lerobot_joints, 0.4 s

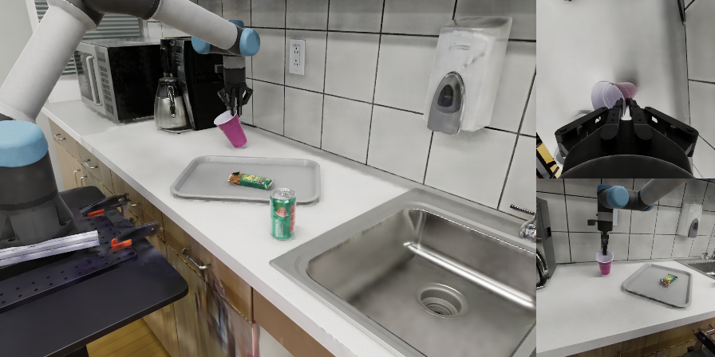R joints -170 -50 70 -111 -90 -66, 708 258 133, 0 0 -100, 97 -24 0, 12. Camera -69 -855 467, 59 70 -40, 77 -64 0
{"j1.pos": -170.2, "j2.pos": -49.8, "j3.pos": 70.3, "j4.pos": -110.7, "j5.pos": -89.9, "j6.pos": -66.4, "grip.pos": 14}

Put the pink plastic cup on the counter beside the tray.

{"j1.pos": -172.7, "j2.pos": -39.5, "j3.pos": 51.7, "j4.pos": -93.8, "j5.pos": -86.7, "j6.pos": -68.7, "grip.pos": 17}
